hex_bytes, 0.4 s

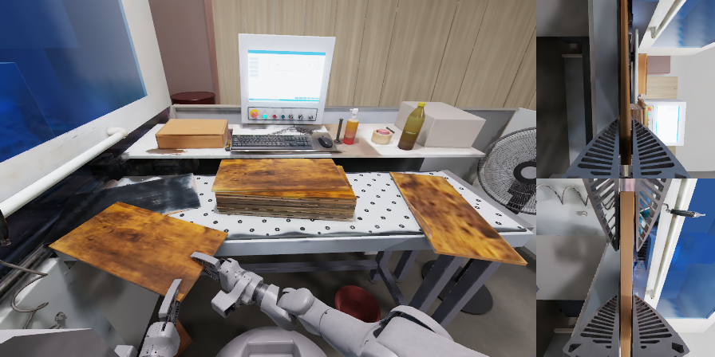R -238 604 472, -87 0 48, 0 -100 -1, 20. L -263 604 374, -5 -1 100, 0 -100 -1, 18. Base. Camera 615, 0 52 85, 100 0 0

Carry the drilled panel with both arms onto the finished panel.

7F897C7E67547F382BFFF7D69757EB7E97DF8A5FFF800800800
